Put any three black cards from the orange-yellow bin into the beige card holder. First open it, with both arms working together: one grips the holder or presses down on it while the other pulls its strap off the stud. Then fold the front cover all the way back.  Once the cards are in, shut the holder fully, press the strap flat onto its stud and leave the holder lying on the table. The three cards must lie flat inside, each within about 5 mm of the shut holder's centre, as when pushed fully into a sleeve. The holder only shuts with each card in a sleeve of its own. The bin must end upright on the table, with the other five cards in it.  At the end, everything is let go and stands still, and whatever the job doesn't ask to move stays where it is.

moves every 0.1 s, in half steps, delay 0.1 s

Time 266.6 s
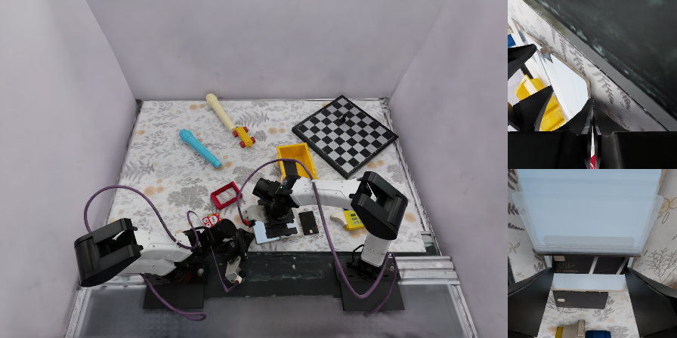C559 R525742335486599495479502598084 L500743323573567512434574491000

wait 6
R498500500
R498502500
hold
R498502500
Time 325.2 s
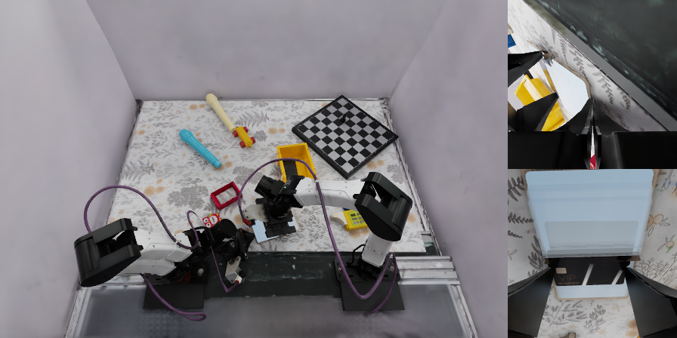C559 R522742336476597494473499596085 L500743323573567512434574491000

R495498503
hold
hold
R502500502503500497500
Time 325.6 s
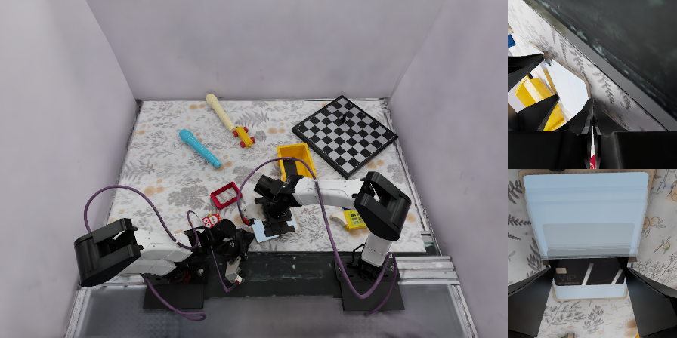C559 R521742336476597494473499596085 L500743323573567512434574491000

hold
hold
hold
hold
hold
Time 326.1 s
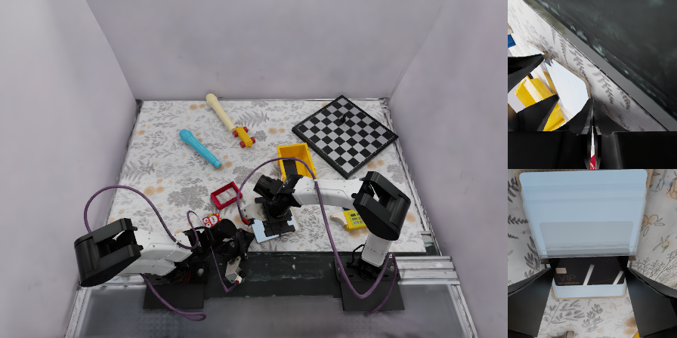C559 R521742337477597495473498596085 L500743323573567512434574491000

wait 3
R496500499
R497500497
R495500497
R495500497
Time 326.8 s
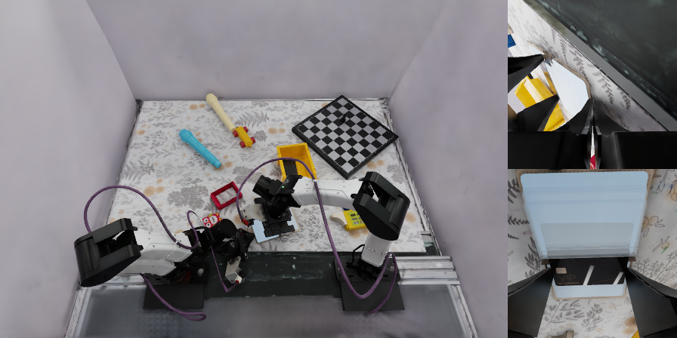C559 R521741337478597495472498596085 L500743323573567512434574491000

R495500497
R495502497
R493502496
R493502496
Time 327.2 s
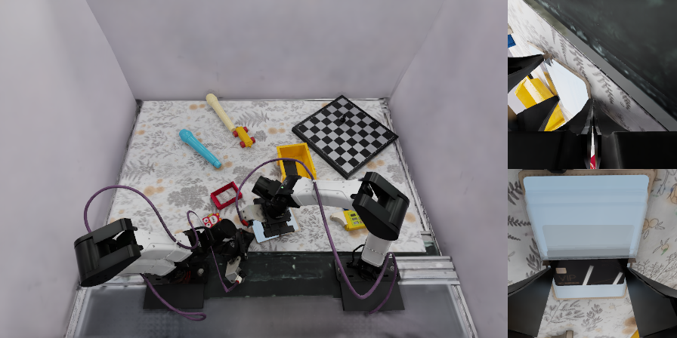C559 R520741336478597495471498596085 L500743323573567512434574491000

R493502496
R492502498
R494502499
R496502499
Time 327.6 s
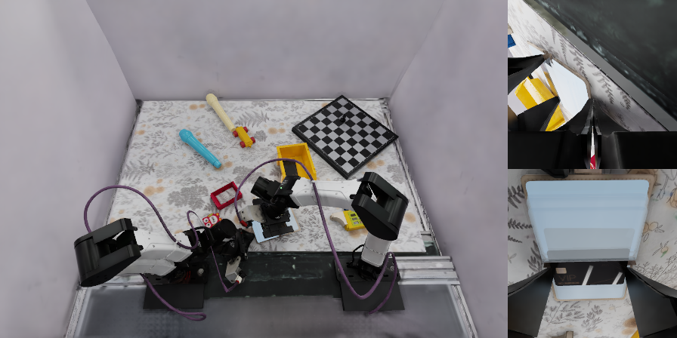C559 R520741336478597495471498596084 L500743323573567512434574491000

R496502499
hold
hold
hold
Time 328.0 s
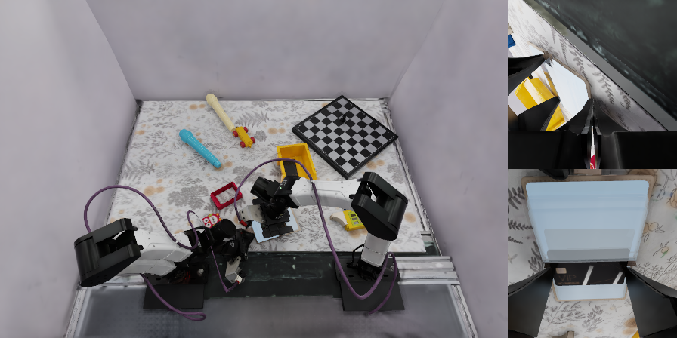C559 R520741336478597495472498596084 L500743323573567512434574491000

hold
hold
hold
R496502501
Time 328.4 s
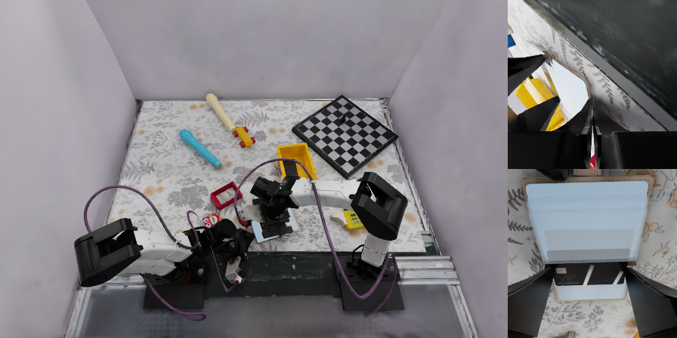C559 R519742336478597495473498596084 L500743323573567512434574491000

R496502501
R494502501
R494500501
R492500500
R492500500
R494500501
R496500501
R496500501
R496500499
R496500499
R496500501
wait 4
R498498500500500502514
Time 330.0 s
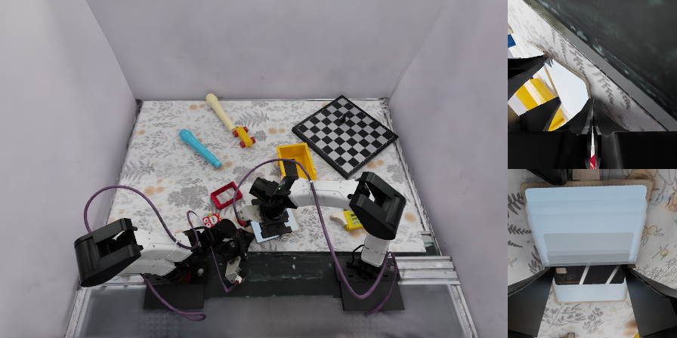C559 R519742336478597495473498596084 L500743323573567512434574491000

R498498500500500502508
R500498500500500500507
R505498497
R507498495
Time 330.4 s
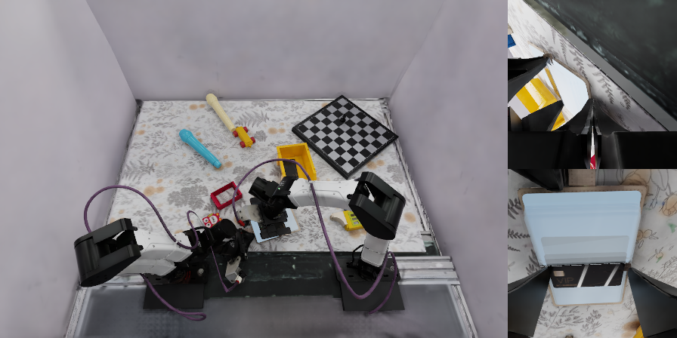C559 R518742336476597496472497596092 L500743323573567512434574491000

R507498495
R507498495
R507498495
R507500497
R507500497
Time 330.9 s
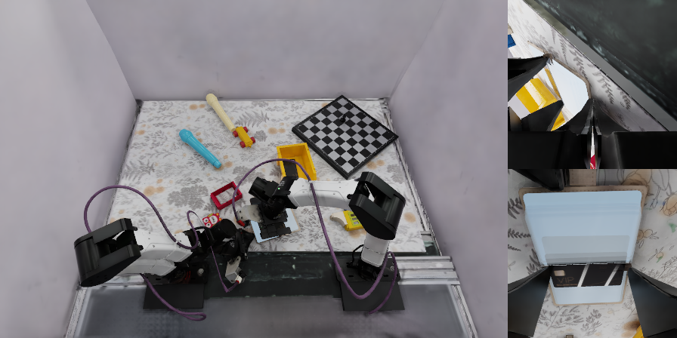C559 R518742336477597496472497596092 L500743323573567512434574491000

R504500499
hold
hold
hold
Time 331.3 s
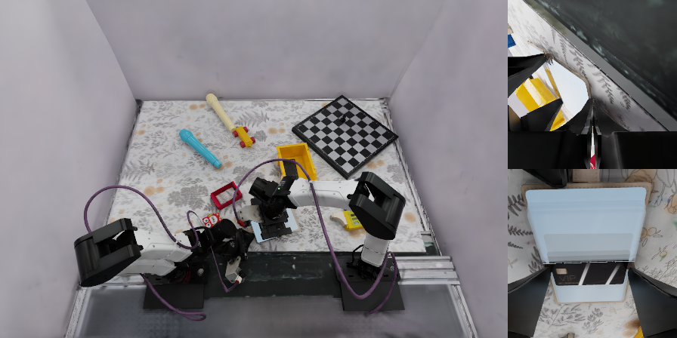C559 R518742336478597495472498596092 L500743323573567512434574491000

R502496502
R502492502
R502490502
R503486503
R505480503
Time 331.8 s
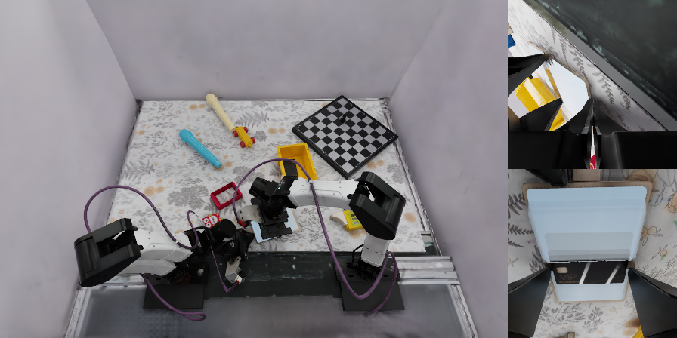C559 R519741335478598495472499596092 L500743323573567512434574491000

R507474504
R507468506
R508462508
R506466508
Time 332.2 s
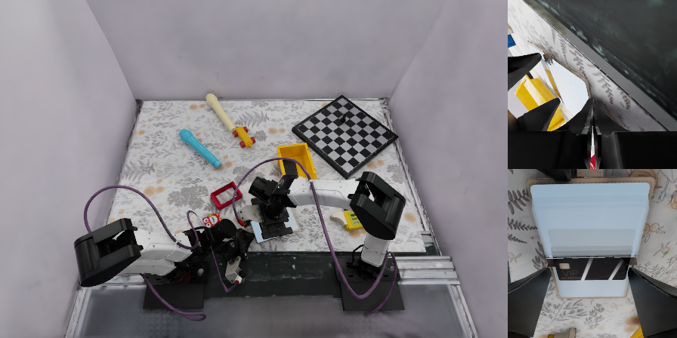C559 R519740335480598494472500596092 L500743323573567512434574491000

R503472507503498507500
R503480507
R503484507
R501484506
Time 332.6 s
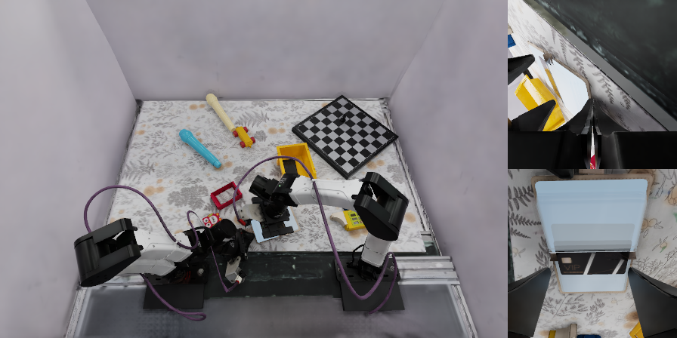C559 R520738335480598494472500596092 L500743323573567512434574491000

R501484506
R501486504
R502492502
hold
R504504499
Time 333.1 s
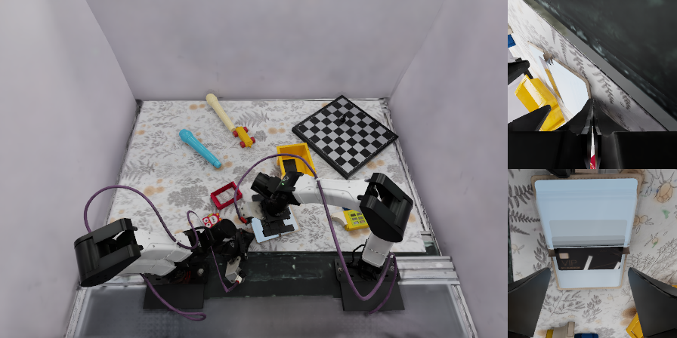C559 R519736336477597495472498596092 L500743323573567512434574491000

R504506499
R504506499
R503506497
R503506497
R503506497
R503506497
R503506497
R502504498
R502504498
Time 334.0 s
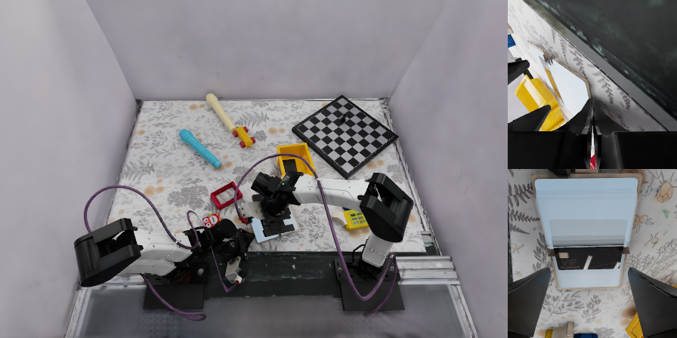C559 R520736336477597495471498596092 L500743323573567512434574491000

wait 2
R514466509492500508500
R526428520486498517500
R548414533487502520500
R552408541493504521500
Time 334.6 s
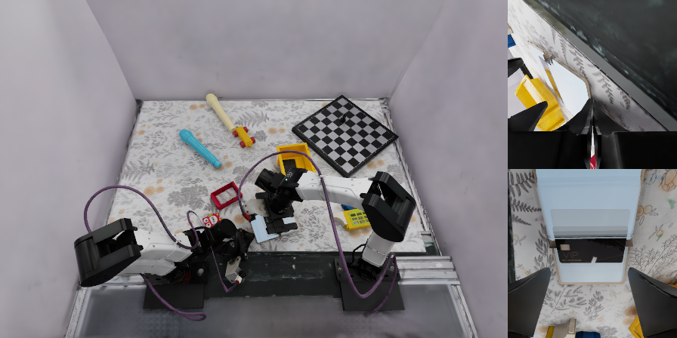C559 R523734337475596491474502596092 L500743323573567512434574491000

R547422535498502518500
R547436537497502512500
R547442546498502510500
R538446548500502510500
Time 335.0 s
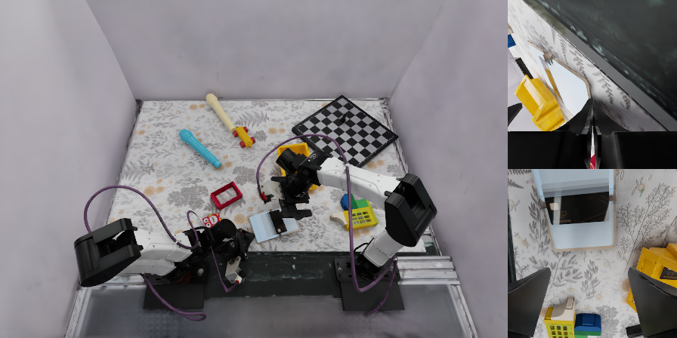C559 R533724344468594490480504598092 L500743323573567512434574491000

R529450562502502511500
R519454570502500511500
R510460574502498511500
R503474579500498508500
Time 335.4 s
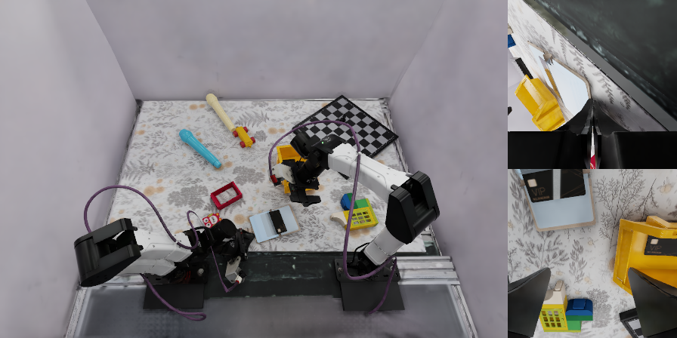C559 R539718354464593492485502599092 L500743323573567512434574491000

R504484581499498506500
R498484580499498506500
R494486587499498506500
R493490587499496506500
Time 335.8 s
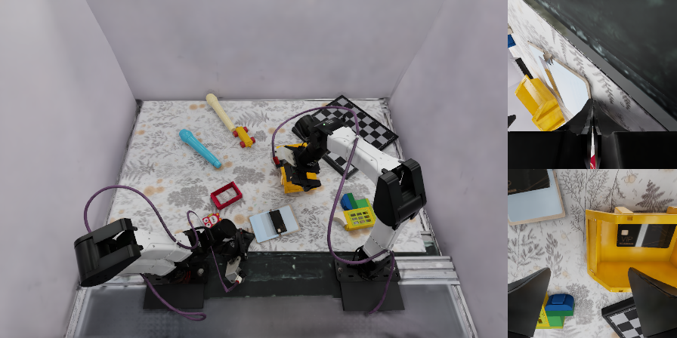C559 R541716367462592493487502599092 L500743323573567512434574491000

R491494584499496504500
R489498582499494504500
R490498580499494504500
R491502555499494504500
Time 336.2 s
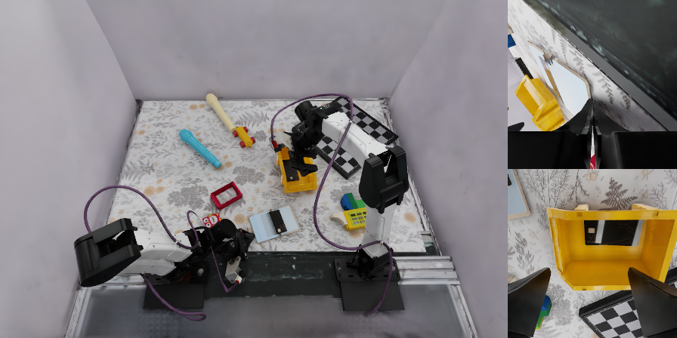C559 R540717382461592494487502599092 L500743323573567512434574491000

R496508526
R499526504
R496538499
R497550497
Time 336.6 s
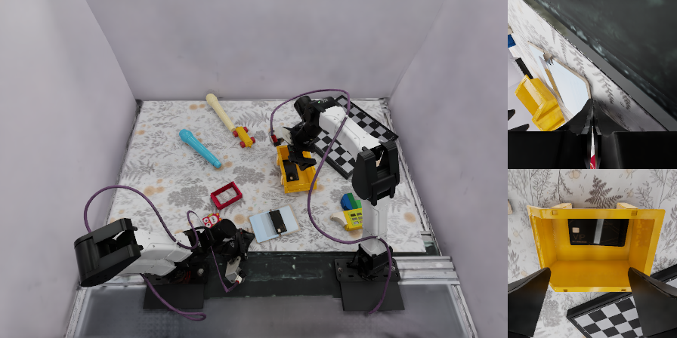C559 R540719387461592492486503599092 L500743323573567512434574491000

R493536505
R491526512505498505500
R491522514505498505500
R491526510
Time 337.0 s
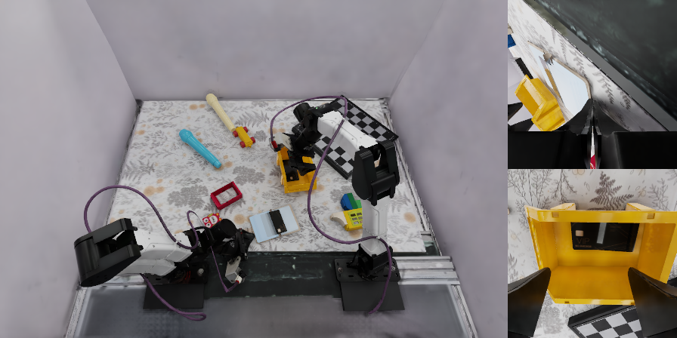C559 R540725386462592491486504599092 L500743323573567512434574491000

R492526508
R492526508
R494528507
R494528507
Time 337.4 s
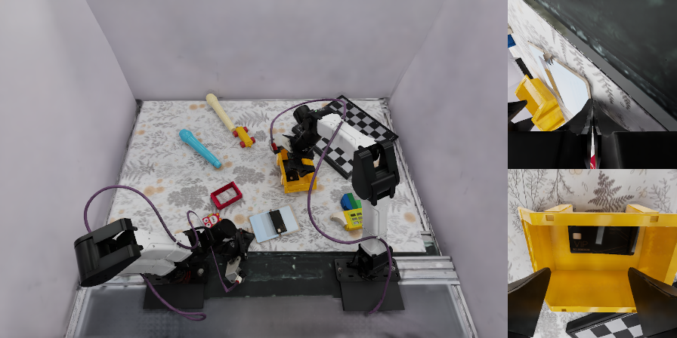C559 R540728386462592492486503599092 L500743323573567512434574491000

R494526507
R494520507
R494514507
R495510505
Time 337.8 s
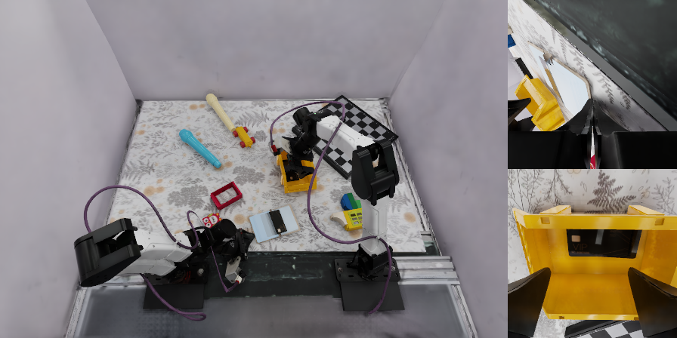C559 R540730386461592492486503599092 L500743323573567512434574491000

R495510505
R495510503
R495510503
R498506502
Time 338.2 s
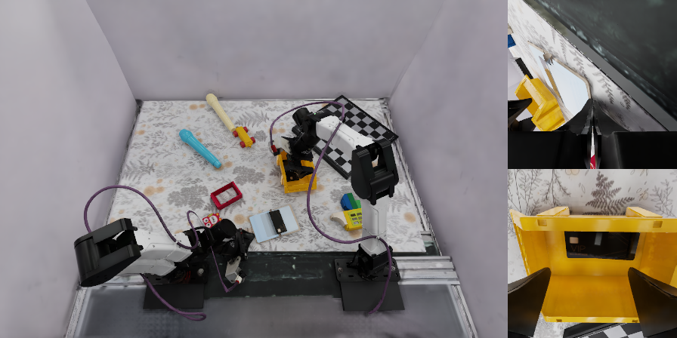C559 R540731386461592492486503599092 L500743323573567512434574491000

hold
hold
hold
hold
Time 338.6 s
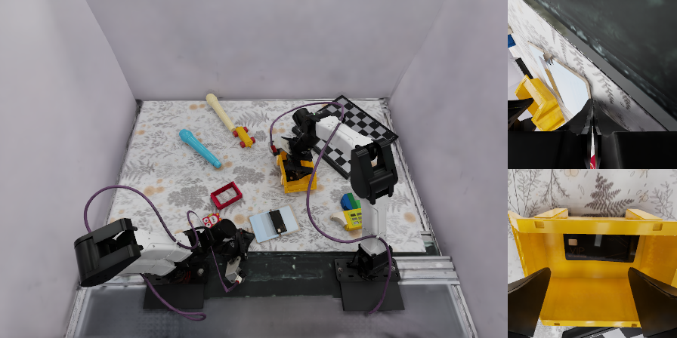C559 R539732387460591492485503599092 L500743323573567512434574491000

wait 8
R498506502501502494500
R497512503503504488500
R497518505504506484500
R498522510505508479500
R494524509505508477500
R493522511505508477500
R494510515508508481500
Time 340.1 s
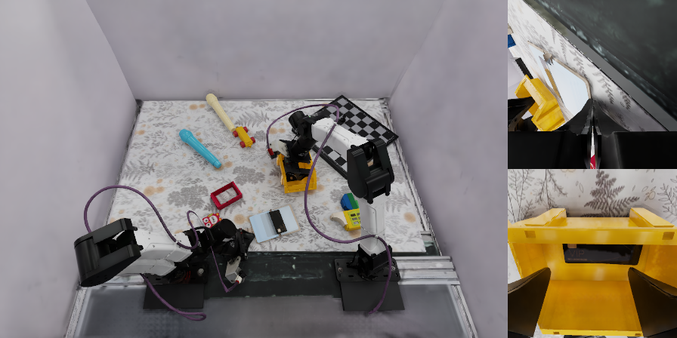C559 R539735386467594491487505599092 L500743323573567512434574491000

R497504520509508486500
R497502524511508488500
R495504523510506492500
R492508519510504494500
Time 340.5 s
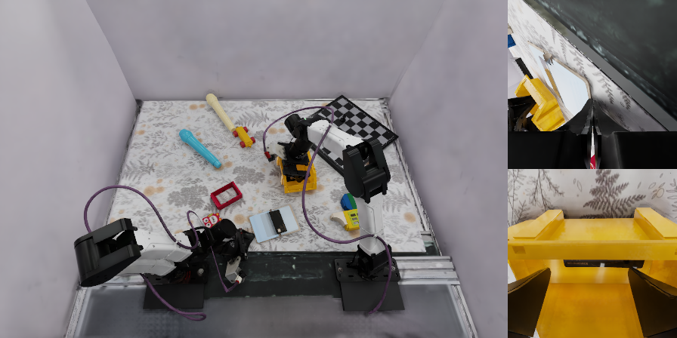C559 R540738386472596492490505599092 L500743323573567512434574491000

R492504517507502495500
R493500515507502495500
R493500511505502495500
R493498511505502495500
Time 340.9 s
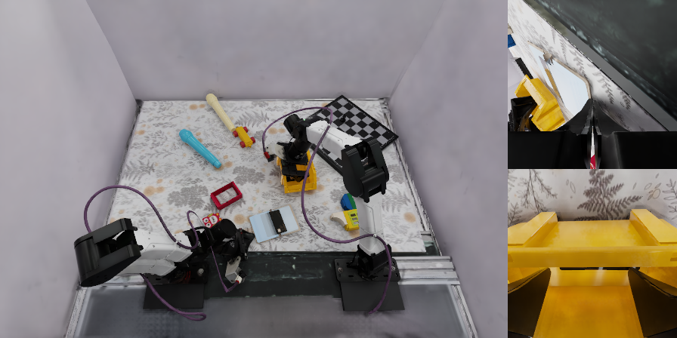C559 R539739387473596494490504599092 L500743323573567512434574491000

R493496511505502495500
R493496511505502495500
R493494511507502497500
R496492509505502497500
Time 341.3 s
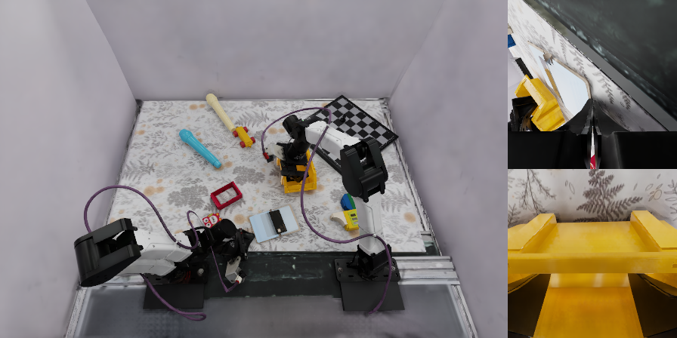C559 R539740387474596494490504599092 L500743323573567512434574491000

R500494508
R501494506
hold
hold
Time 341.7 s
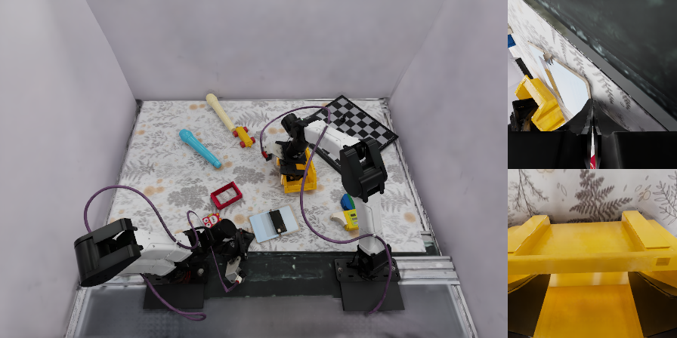C559 R538739389475597497491501600092 L500743323573567512434574491000

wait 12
R500502500
R500504500
R500506500
R500508500
R500506498
R500506498
R500506498
R500508498
R500506498
R500508498
R500508498
R500508498
R500506498
R500506498
R500508498
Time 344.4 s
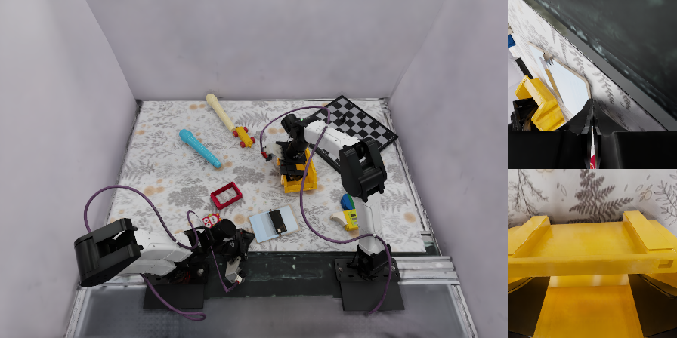C559 R538739389475597496491501600092 L500743323573567512434574491000

R501506496
R501506494
R501506494
R501500496
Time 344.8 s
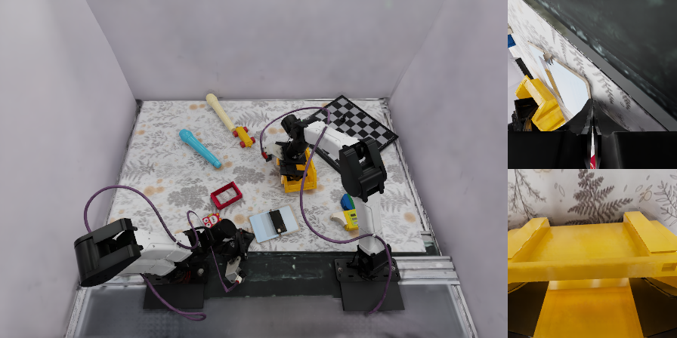C559 R539740389475597496491501600092 L500743323573567512434574491000

R497494503
R498494502
R498494502
R498494502
R498494502
R498494502
R497494503
R497494503
R497492505
R497492505503500503500
R497492505
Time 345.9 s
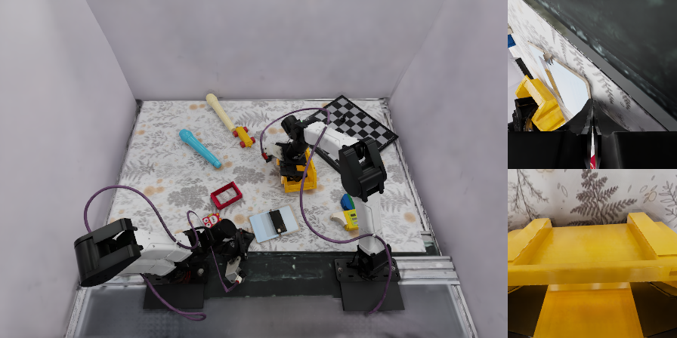C559 R539740389475597496491502600092 L500743323573567512434574491000

R500494502
R502496500
R502496500
R502496500
R502496500
R502496500
R502496500
R502496500
R502496500
R500496498
R500496498
R500496500
R502496498
R502496498
R503496497500500500500
R500496498
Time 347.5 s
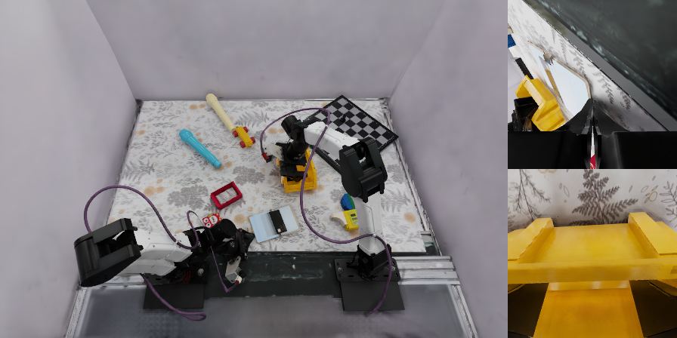C559 R539740388475597496491502600092 L500743323573567512434574491000

R500498498498500498500
R503498497
R503498497
R502498498
R502498498
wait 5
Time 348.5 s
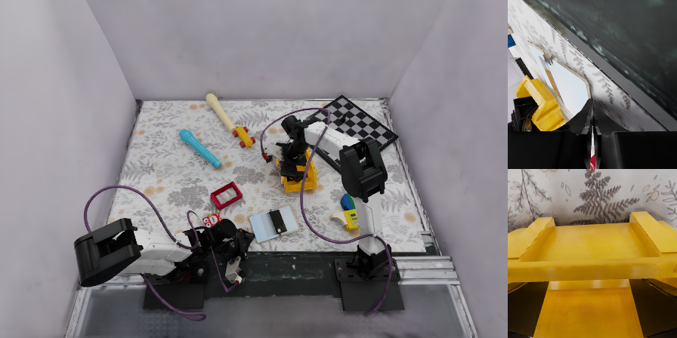C559 R539740388475597495491502600092 L500743323573567512434574491000

R499498504
R499498504
R499498504
R499498504
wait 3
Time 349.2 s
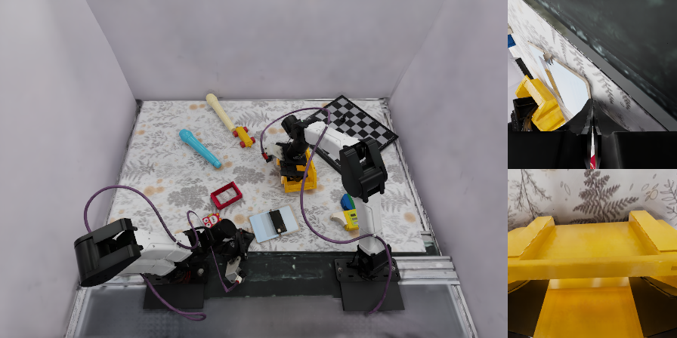C559 R539740388475597496491502600092 L500743323573567512434574491000

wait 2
R498500502
R497500503
R497500505502500502500
R497502505
R498506502
R500506498
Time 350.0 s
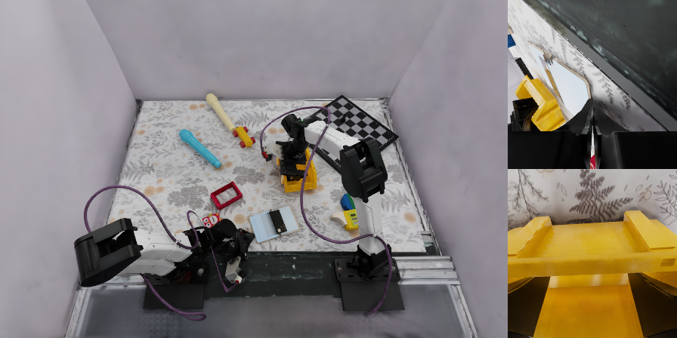C559 R539739389475597497491501600092 L500743323573567512434574491000

R500506498496500501500
R500508498494500501500
R500508498492500500500
R501512496490500500500
R502518492490500500500
R503524488490500500500
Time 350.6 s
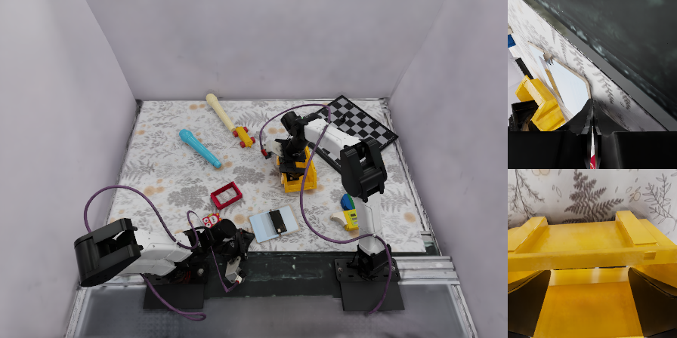C559 R538737390474597498491500600092 L500743323573567512434574491000

R503522488490498500500
R500520490492498500500
R500516492
R500506498
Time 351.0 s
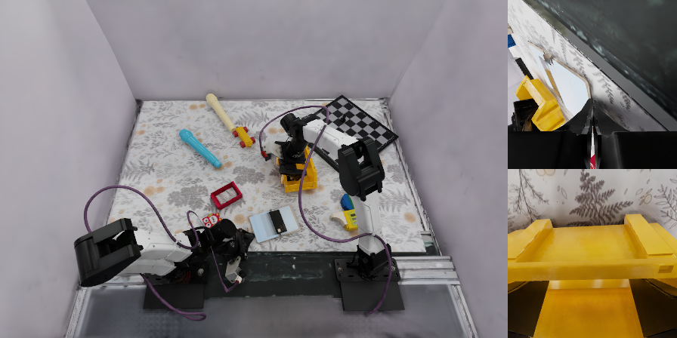C559 R538740389475597494491504599092 L500743323573567512434574491000

hold
hold
hold
hold
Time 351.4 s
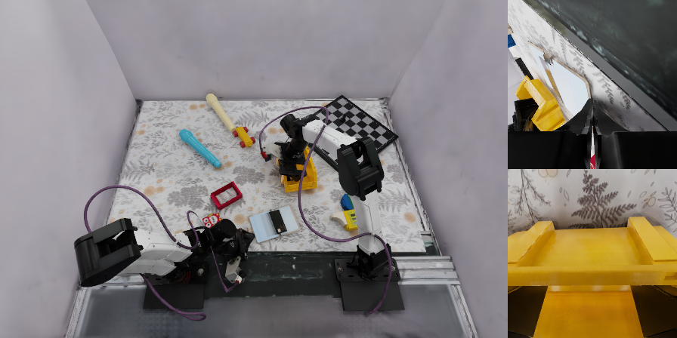C559 R538740389475596493490505599092 L500743323573567512434574491000

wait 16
R500500500
R500500502
hold
R497500503502500500500
R497500503
R497500503
hold
hold
R500498502
R500496502
R500496502
R500496502
R500496502
R500496502
R500496502
R500496502
R500496502
R499496504
R497496503
R497496503
R497496503
R499496504
R499496504
R499494504
R499494504504500501500
R499494504
R500496502
R500496500
R500496500
R500496500
hold
hold
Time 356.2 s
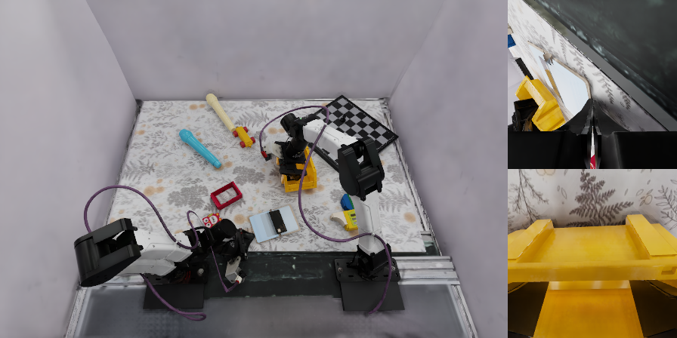C559 R538740389475597494490504599092 L500743323573567512434574491000

hold
R500504498
R501506496
R501506496
R503506497
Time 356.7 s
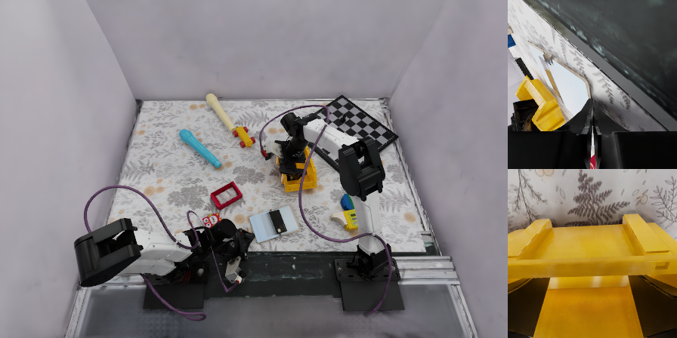C559 R538739390474596495490503599092 L500743323573567512434574491000

R503504497
hold
hold
hold
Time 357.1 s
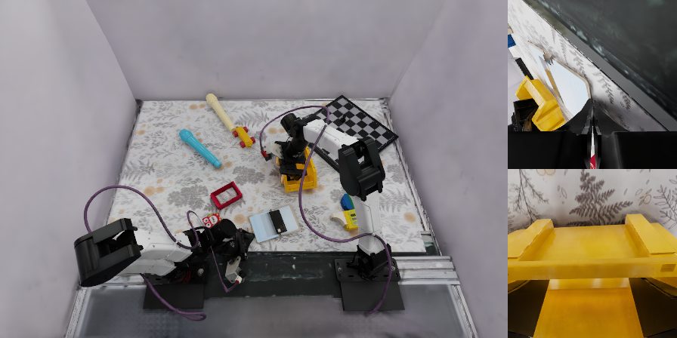C559 R538739389474596494490503599092 L500743323573567512434574491000

hold
hold
R500502498
R501504496498500500500
R501504496
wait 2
